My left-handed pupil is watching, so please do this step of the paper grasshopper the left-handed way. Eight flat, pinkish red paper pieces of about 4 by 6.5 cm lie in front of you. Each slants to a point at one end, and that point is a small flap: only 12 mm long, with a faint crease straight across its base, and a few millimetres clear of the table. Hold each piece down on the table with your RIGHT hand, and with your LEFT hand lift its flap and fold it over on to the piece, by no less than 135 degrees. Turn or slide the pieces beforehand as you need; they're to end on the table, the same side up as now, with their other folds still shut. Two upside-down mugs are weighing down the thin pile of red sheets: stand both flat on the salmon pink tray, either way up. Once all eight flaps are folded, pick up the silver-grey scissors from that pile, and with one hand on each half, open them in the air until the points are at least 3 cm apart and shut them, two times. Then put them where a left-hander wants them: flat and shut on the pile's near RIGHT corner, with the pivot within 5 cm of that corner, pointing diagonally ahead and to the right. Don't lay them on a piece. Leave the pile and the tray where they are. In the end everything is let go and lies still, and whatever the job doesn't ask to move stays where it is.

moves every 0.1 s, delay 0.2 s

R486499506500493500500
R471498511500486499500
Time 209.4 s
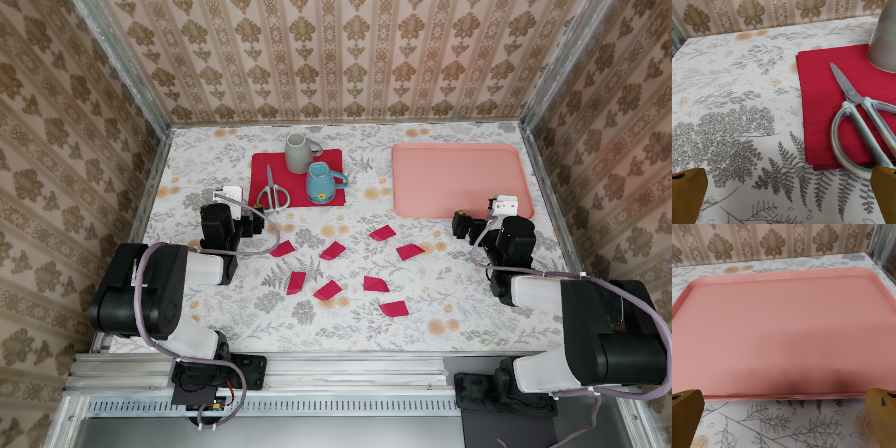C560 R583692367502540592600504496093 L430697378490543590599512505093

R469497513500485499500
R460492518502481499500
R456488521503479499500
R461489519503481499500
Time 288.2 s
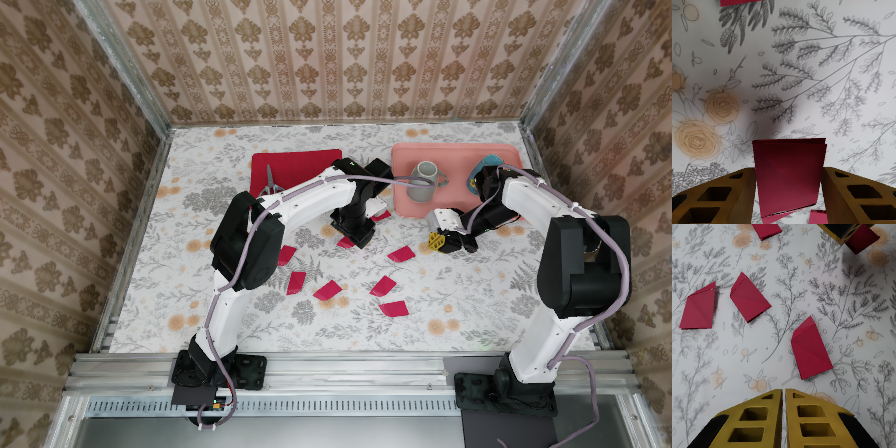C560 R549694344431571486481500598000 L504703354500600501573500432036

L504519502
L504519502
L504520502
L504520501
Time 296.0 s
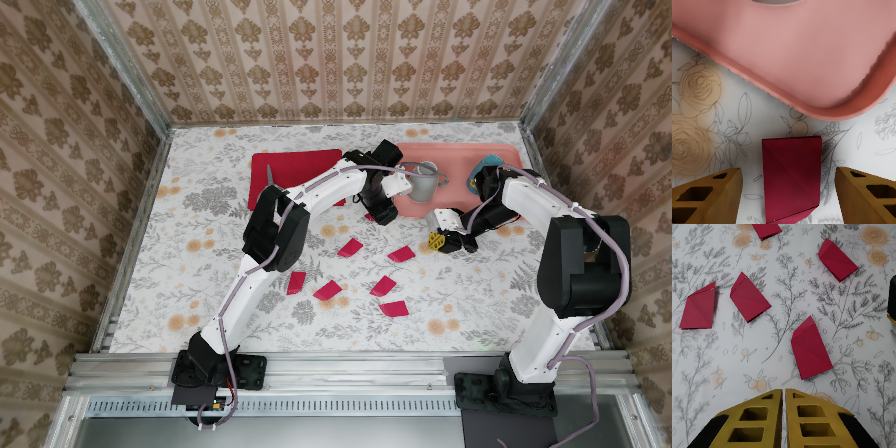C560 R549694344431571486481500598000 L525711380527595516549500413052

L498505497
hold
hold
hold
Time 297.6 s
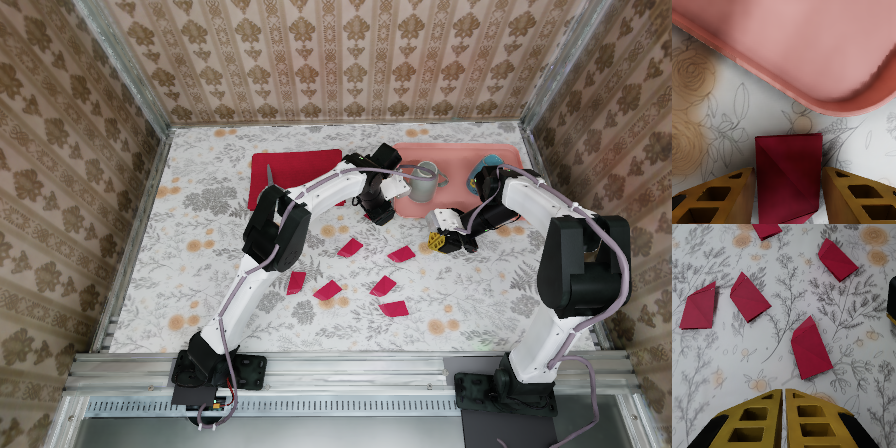C560 R549694344431571486481500598000 L524714380525596515551500414036

L500500498499501500495
L500500498499500500509
hold
L500495499
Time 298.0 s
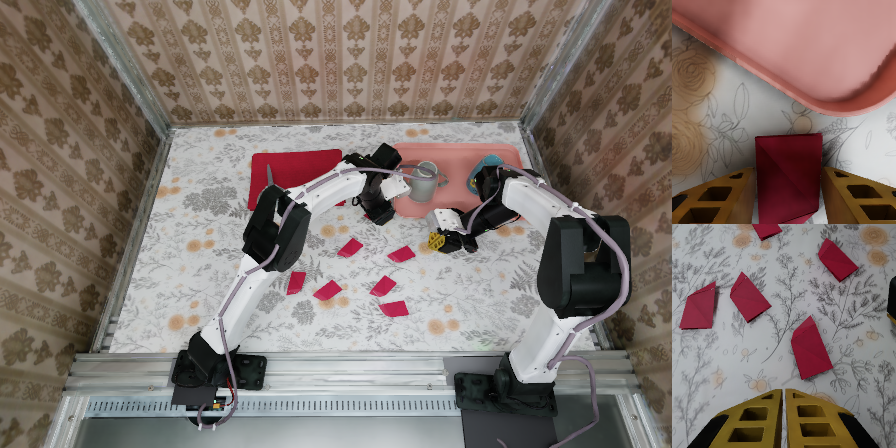C560 R549694344431571486481500598000 L524714380525596515551500414035

L500490499
L500486499
L501482500
L502468502
L503457503
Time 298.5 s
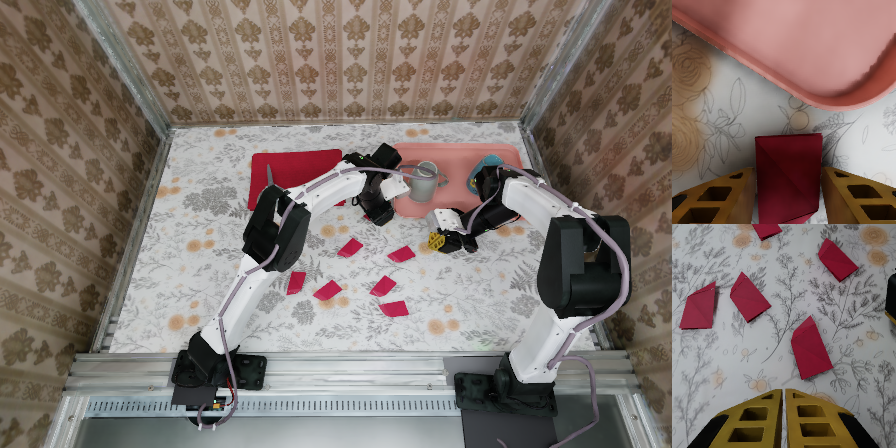C560 R549694344431571486481500598000 L524713379524596514551499414036

L488464498502492499500
L471477492501484500500
L471485491501484500500
L471474501506479497500
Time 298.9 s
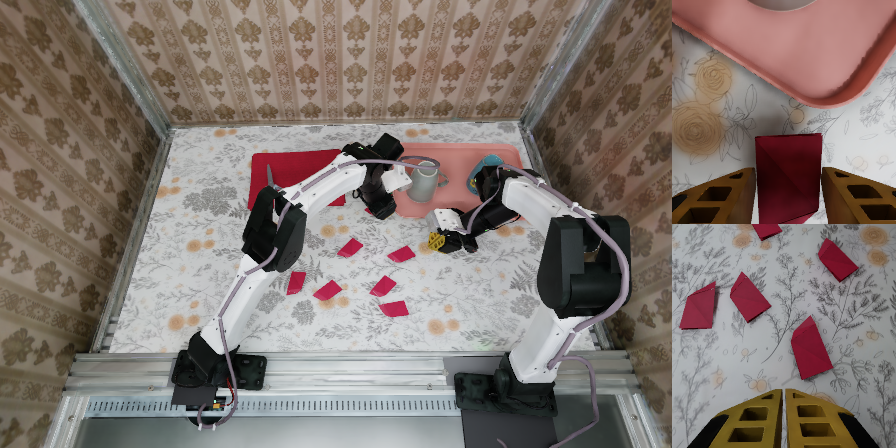C560 R549694344431571486481500598000 L522708377523597512552498415036

L473465513512475494500
L478465515513479494500
L475466516513483494500
L475470515513487494500
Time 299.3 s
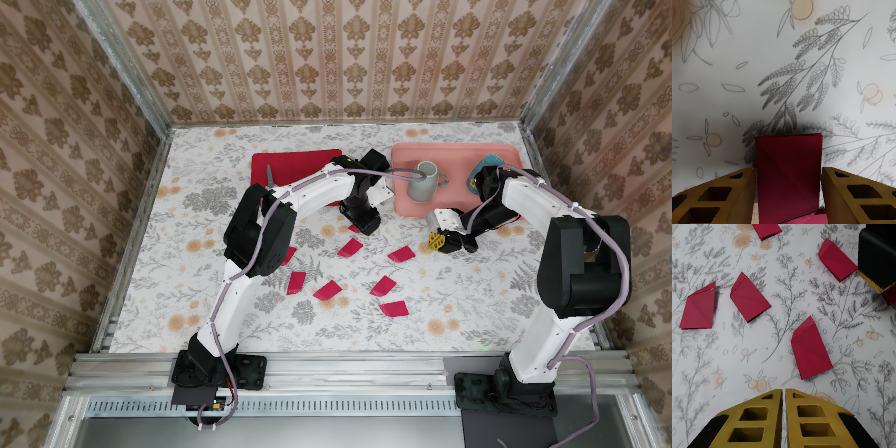C560 R549694344431571486481500598000 L511710369517598508565495424036

L476474511511490495500
L486482515511493495500
L498488519512495495500
L502494517511496496500
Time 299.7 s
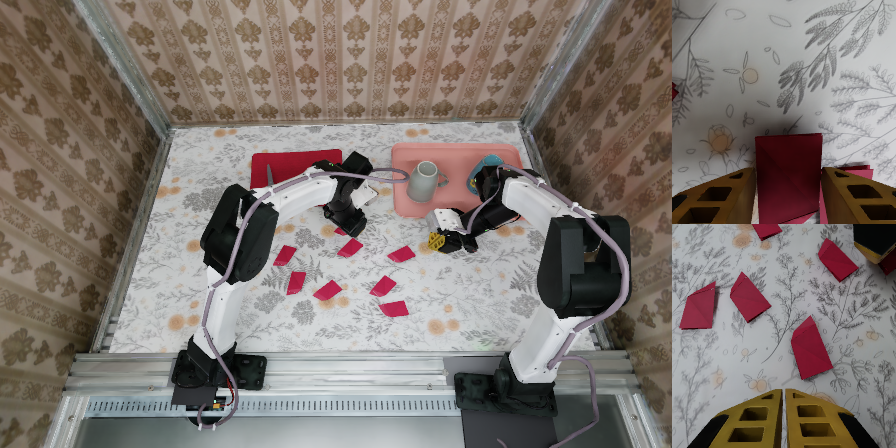C560 R549694344431571486481500598000 L503709367516598511572496431036

L502490516510496496500
L502491517510496497500
L501493516509496497500
L500496515509496498500
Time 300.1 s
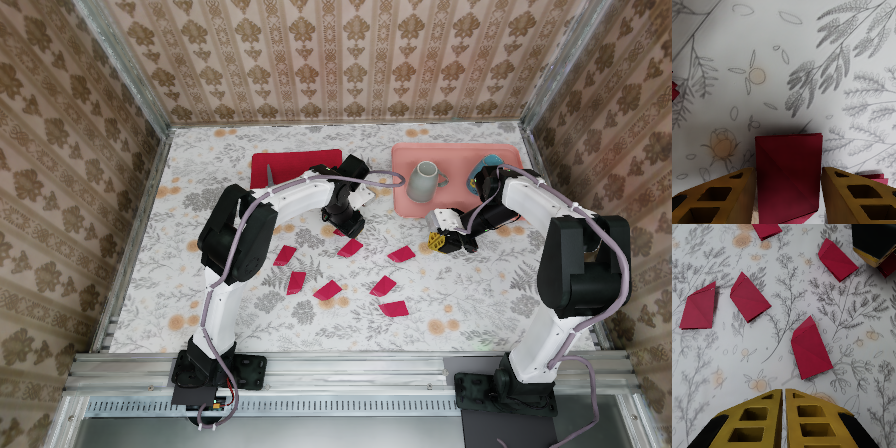C560 R549694344431571486481500598000 L502712368518598513573496432036

L499497513508496498500
L500498513508496498500
L500499514508496498500
L499499513507496499500
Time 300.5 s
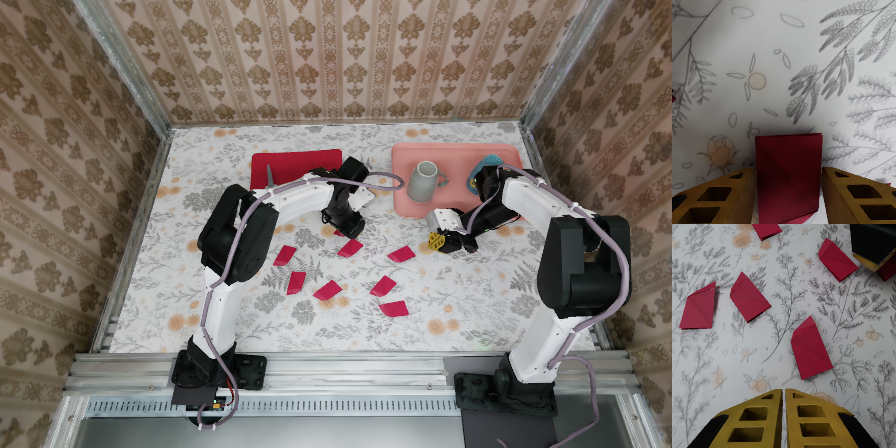C560 R549694344431571486481500598000 L503713368519597515573496432036

L497501510506496500500
L496500509505496501500
L495500508505496501500
L495500507504496501500
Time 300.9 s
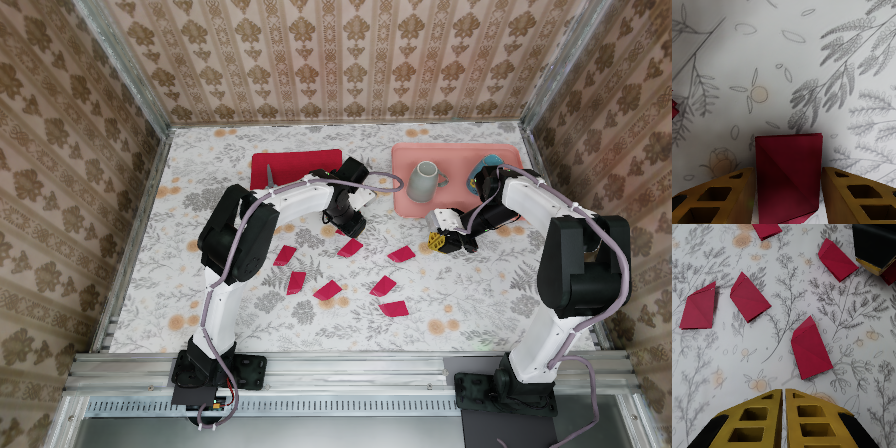C560 R549694344431571486481500598000 L504713370521596517573497432036

L495500507504496501500
L495500507504496501500
L495500507504496501500
L494500505503497502500
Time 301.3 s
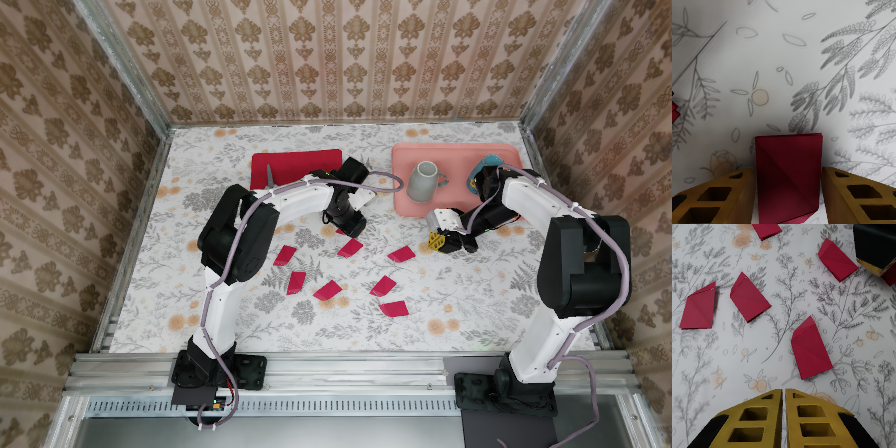C560 R549694344431571486481500598000 L504713370521596518573497432036

L494500504503497502500
L494500504503498502500
L494500504503498502500
L494500505503498502500
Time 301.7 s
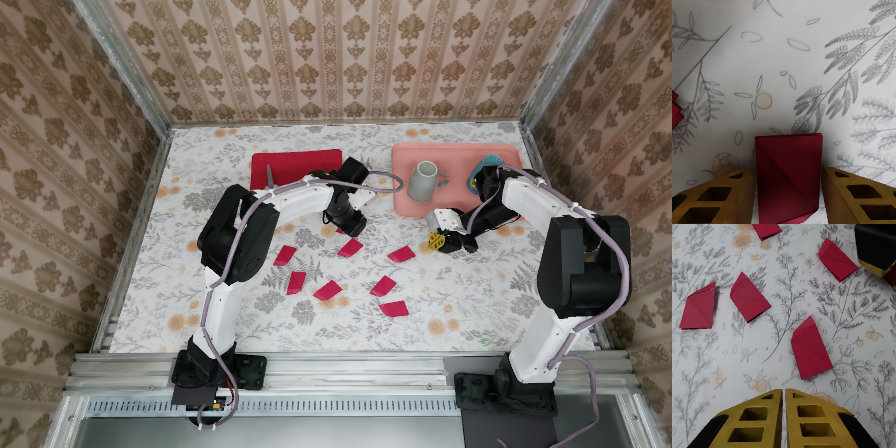C560 R549694344431571486481500598000 L504713371521596519574497433036

L494500504502498502500
L494500504503498502500
L494500504503498502500
L494500504503498502500
L494500504502498502500
R496502495 L494500504502498502514
R493504490499500501500 L494500504502498502511
R490505486 L494492505503498502505
R488501486 L494484505503498502500
R485497488504500502500 L494474504502498502500
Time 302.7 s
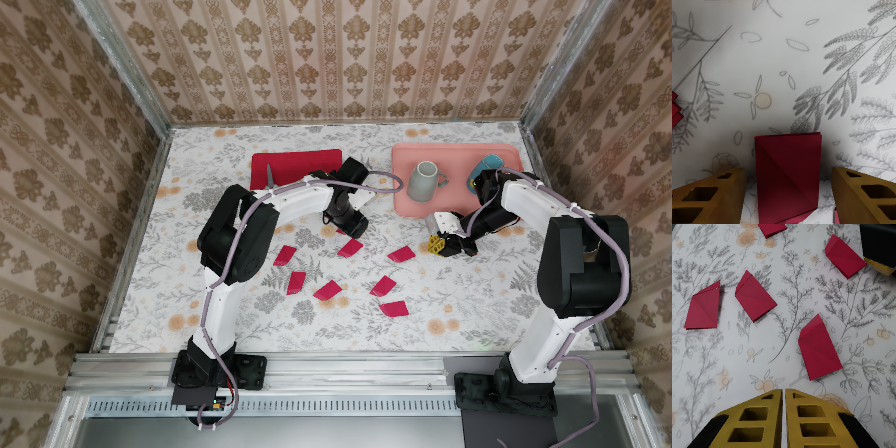C560 R549696341431570484481503598000 L504713371521596519574497433047

R485494490506501503500 L497464503
R485495491506501503500 L501460491498494495495
R485496490505501503500 L506459480495489490495
R485496491505501503500 L509463467493486485495
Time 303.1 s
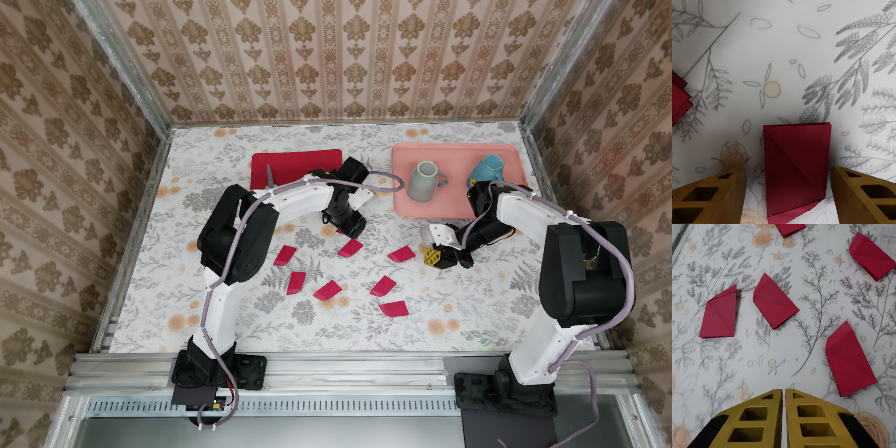C560 R546698335431570483480505598000 L502713370518597519575499434046

R485496492505501503500 L511470455490485483495
R488495497505502503500 L513476462492490485495
R488495497505502504500 L521478464492490483495
R487495495504501504500 L524476465493488481495
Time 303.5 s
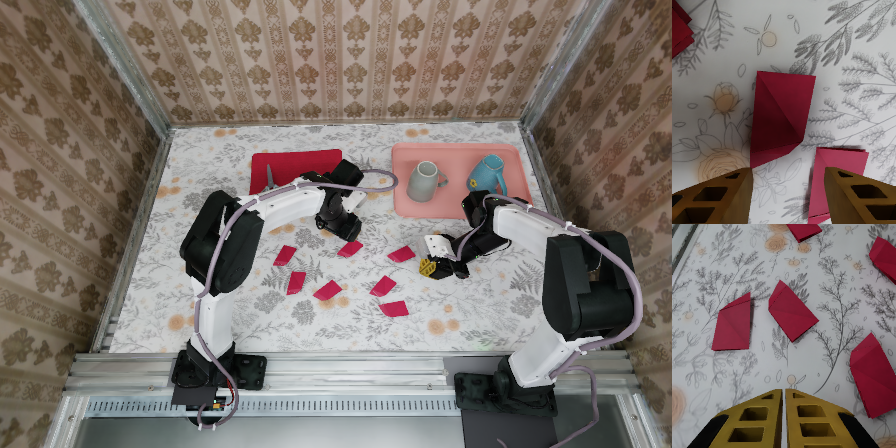C560 R543700330430570483480505598000 L500708361520597514584490446038

R488495496504501503500 L522475472495490483495
R487494495504501503500 L524473469495490481495
R487495494505501504500 L526473468495488479495
R488494495505501504500 L523475472496491481495
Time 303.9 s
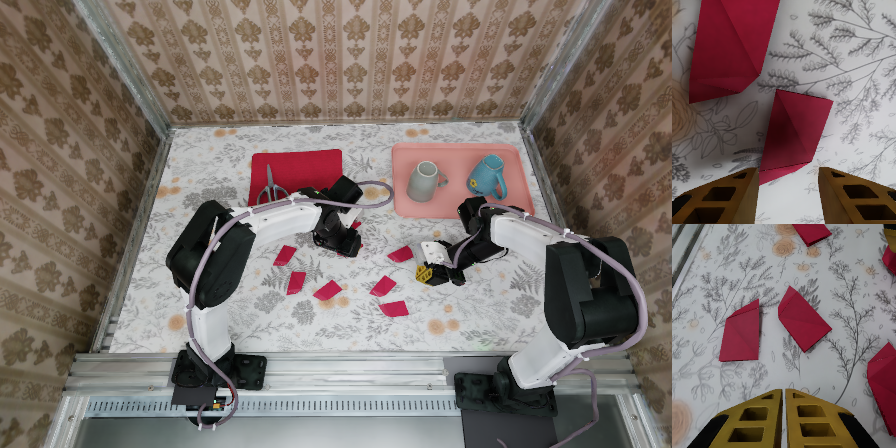C560 R541701327430569483481505598000 L501709350526596508588479458031

R488495495505501504500 L525475470495490481495
R487495495505501504500 L527474469494488479495
R488495497504501503500 L524475473495490481495
R487495496504500503500 L525474470494490480495
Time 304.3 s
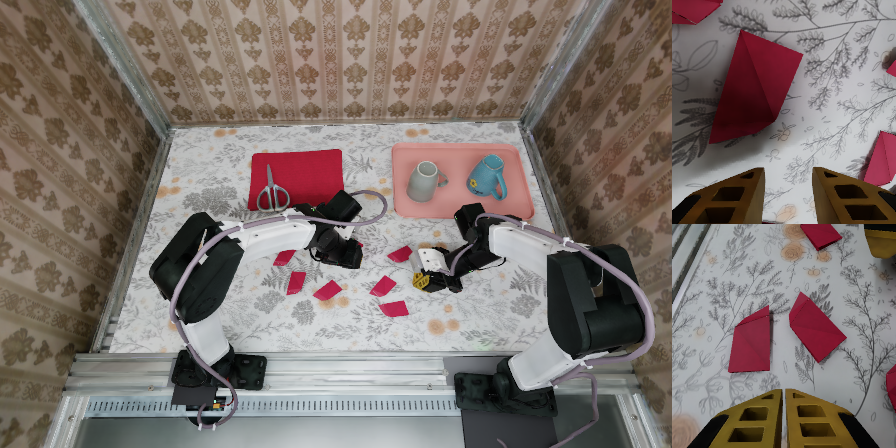C560 R539702323429568483481504598000 L503709339535594506590468470024

R486495496505501504500 L527473469494488479495
R488495496505501504500 L523475473495491481495
R488495495505501504500 L524475470494490480500
R487495496505501504500 L525474473494488479500
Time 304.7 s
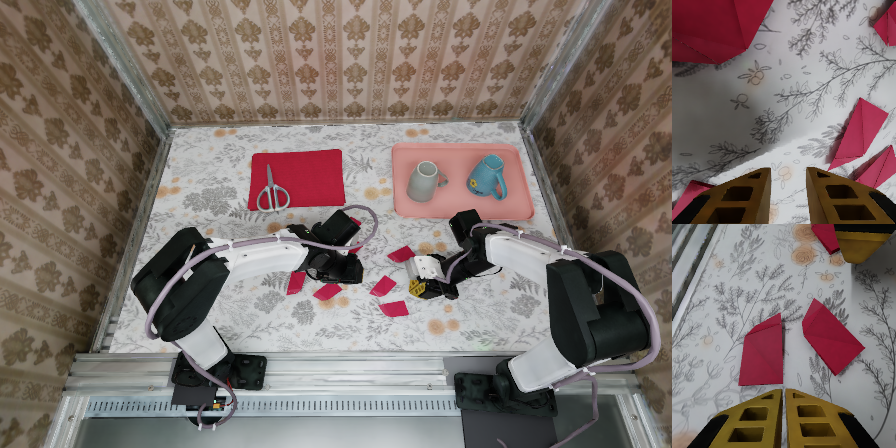C560 R537703319429568483481505598000 L506708328543590504589458484017

R488495497504501504500 L524475476495490481500
R487495496504501504500 L524479480494490479500
R487495497505501504500 L524482486494489478500
R488495496505500504500 L521484488494491480500
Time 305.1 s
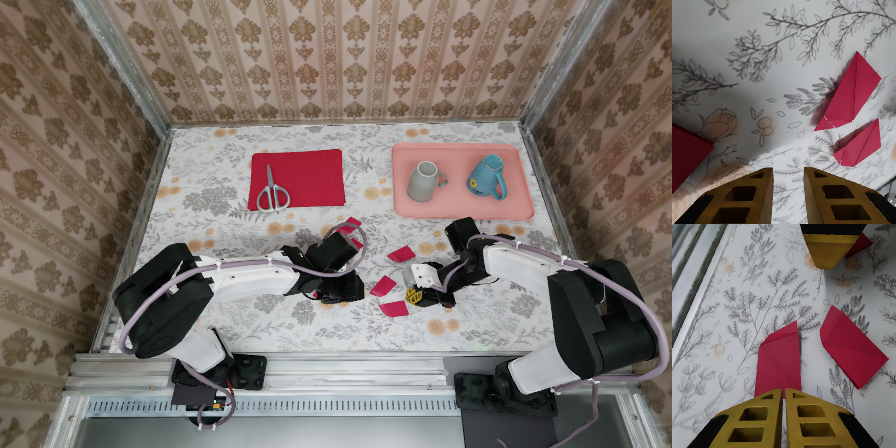C560 R535705315429568483481505598000 L507709319550586504586450498015

R490496501505500504500 L526482494497495483500
R492498505505501504500 L530479500500498484500
R493500506505501504500 L530481501502501486500
R494501505504500504500 L525488499501502489500
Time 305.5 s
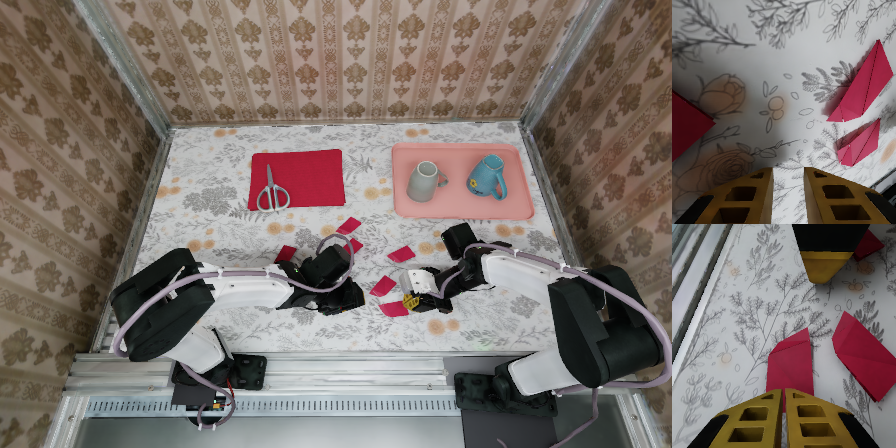C560 R533706313428568483481504598000 L508711316557582505582443510015

R494499505504500504500 L520491498501503492500
R494501504503500503500 L519491498501503492500
R495503503502500503500 L520491498501503492500
R495505502502500503500 L522492498501503492500
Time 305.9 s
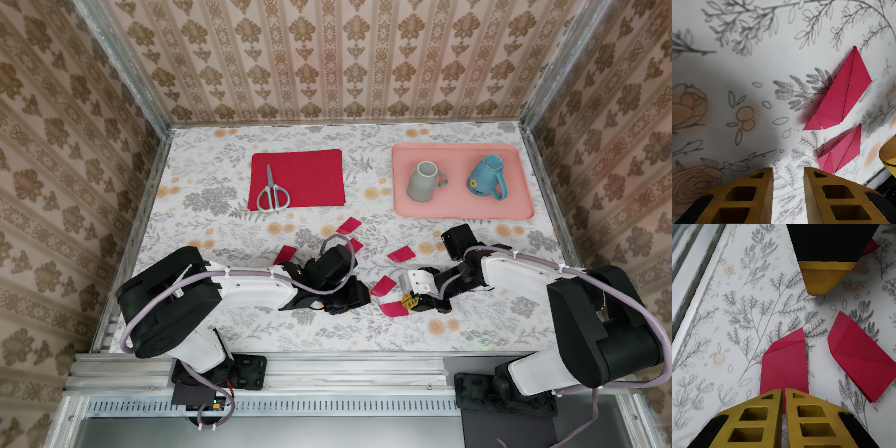C560 R533706314428567485482502598000 L512711317560580507579440511015

R495504502501500503500 L520491498501503493500
R495501502502500503500 L519488498502503493500
R495499503502500503500 L516488498502503494500
R495498503502499503500 L515488499502503494500
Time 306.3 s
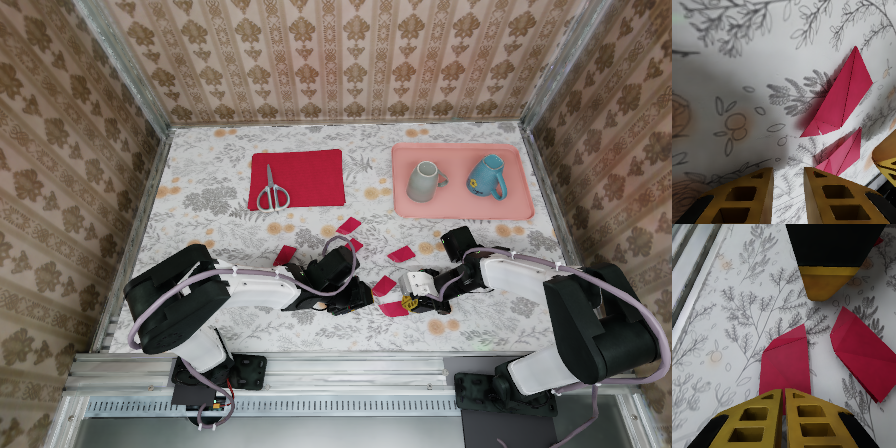C560 R533708313427567485482502598000 L513712317561579507578439511015

R495498502 L515488499502503494500
R495498502 L514488499502503494500
R496498502 L513488500501503494500
R497499501 L511489501501502495500
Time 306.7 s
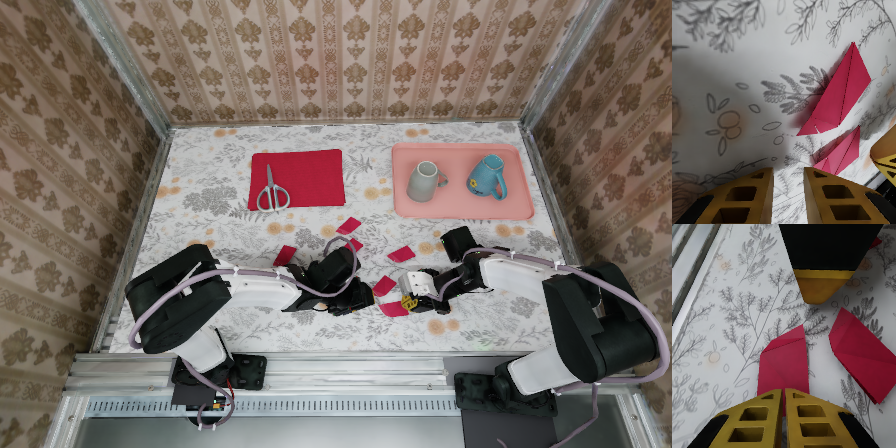C560 R533708314427567486482501598000 L514712316562578507578438511015

R498500501 L510490502501501496500
L507492501500501497500
L504496500
hold
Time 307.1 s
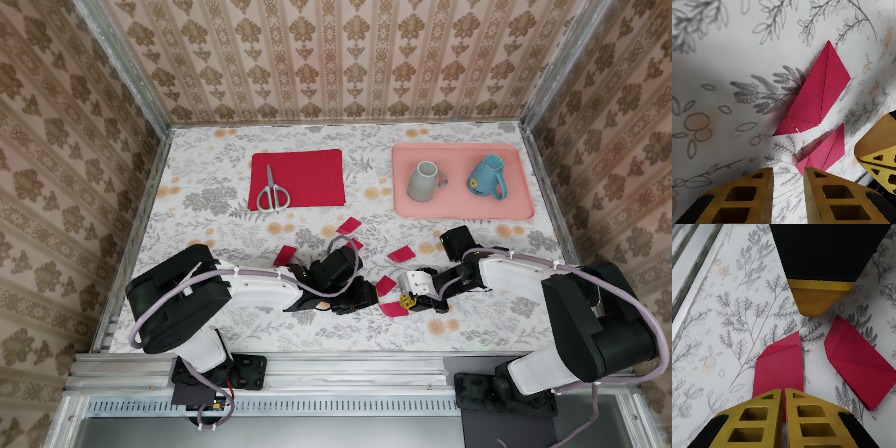C560 R532708314426565486481500598000 L517710317564576507576435509015

hold
hold
hold
R499504498 L501504497
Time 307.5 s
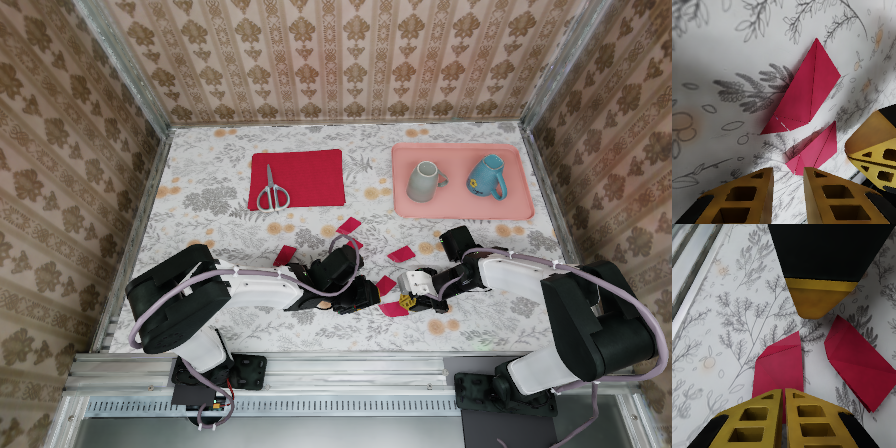C560 R532708314426565486481500598000 L518709316565575506575434508015

R498508497 L503508493
R498510497 L504510494
R499510499 L502510497
R500507502 L499507501
R500505502 L498505501
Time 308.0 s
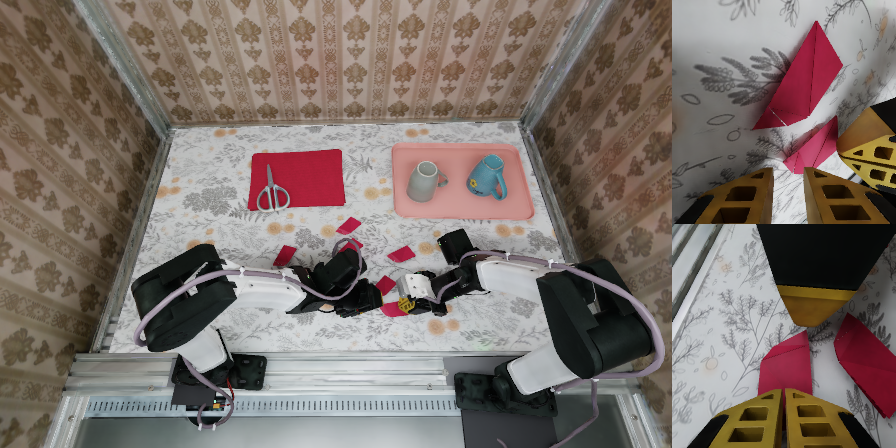C560 R531710313426565485481501598000 L519711314566575504575434508015

R500503502 L497504501
R501502501 L496505501
R501502500 L499506501
L501506501
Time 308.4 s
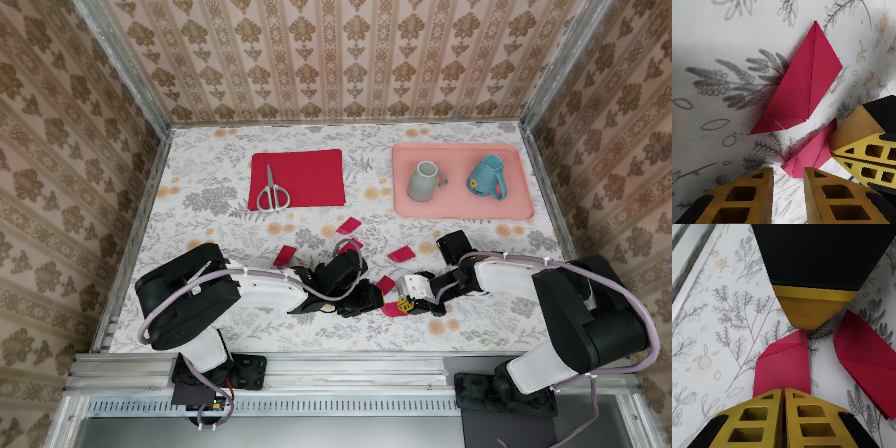C560 R531711313426565485481500598000 L520711315567574505574433508015

R501502500 L503506501
R501502500 L506503503
R502504499 L507501504
R502506498 L506500504
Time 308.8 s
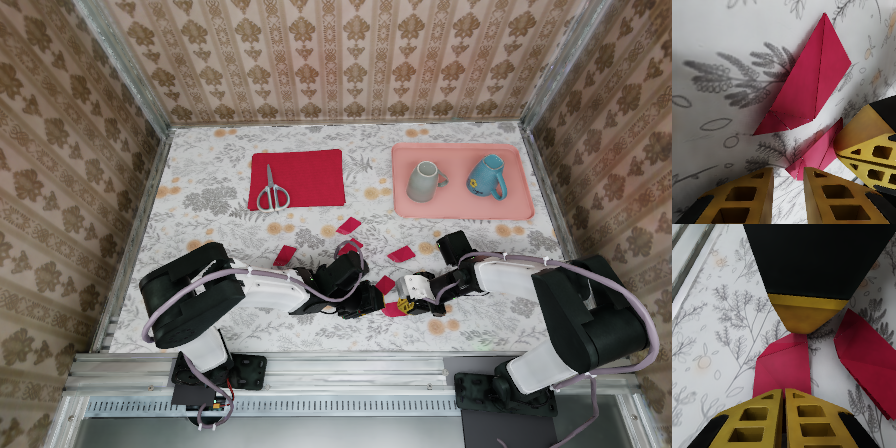C560 R531711313426565485481500598000 L521712314566575504575434508015

R503506498 L503498503502498501500
R503507498 L503495502
R504506498 L504493501
R504506499499501497500 L504491500
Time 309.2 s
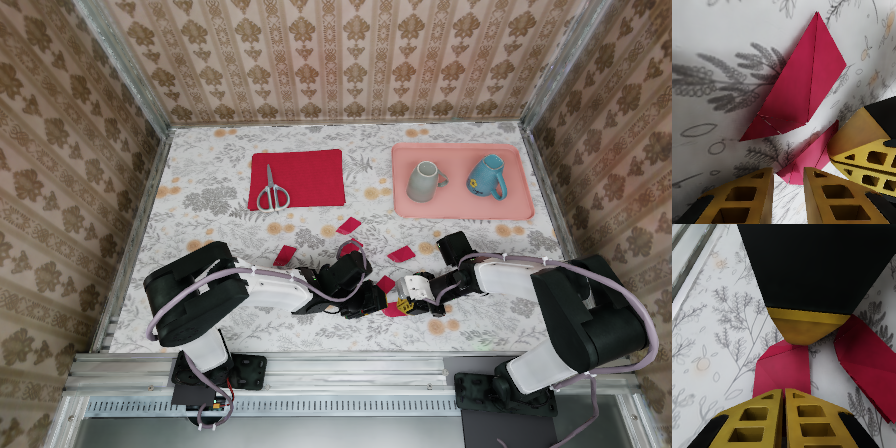C560 R531711313424564486481499598000 L522712314566575504575434509015

R504505499499501497500 L505490500
R504504500499501497500 L506489500
R504504500499501497500 L506489500
R504504500499501497500 L506489500
